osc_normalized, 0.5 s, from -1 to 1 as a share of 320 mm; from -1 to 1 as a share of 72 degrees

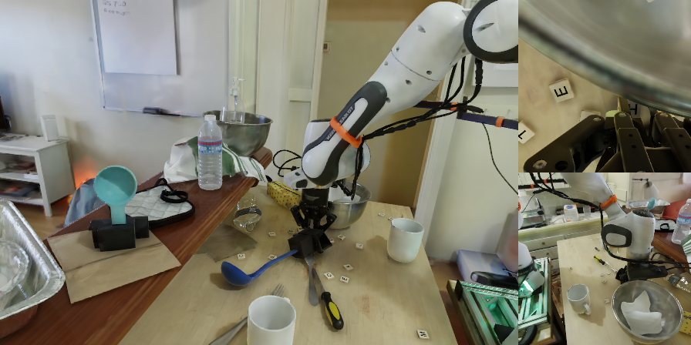R 480 -256 15, -1 0 -100, -97 22 1, 17. Camera 416 598 514, 24 -91 -34, -96 -27 4

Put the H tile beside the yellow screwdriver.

[-0.056, 0.015, 0.152, 0.002, -0.002, -0.071, 0.82]
